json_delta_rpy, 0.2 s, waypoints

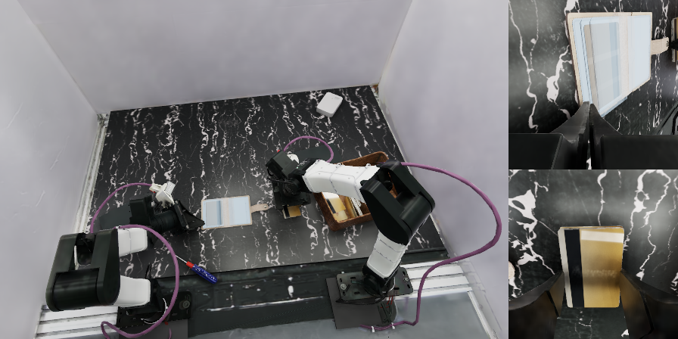R 268 -112 20, 33 2 -94, 9 -100 1, 54. L 241 180 17, 49 -68 -54, -9 -66 75, 0. Camera -143 26 891, 54 -4 -84, -10 -99 -2

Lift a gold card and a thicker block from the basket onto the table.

{"right": {"position": {"x": 0.6, "y": 4.2, "z": -5.3}, "rotation": {"roll": 0.2, "pitch": -1.5, "yaw": -0.5}, "grip": 0.54}, "left": {"position": {"x": -5.7, "y": 3.8, "z": -8.7}, "rotation": {"roll": 1.6, "pitch": 2.5, "yaw": 0.5}}}
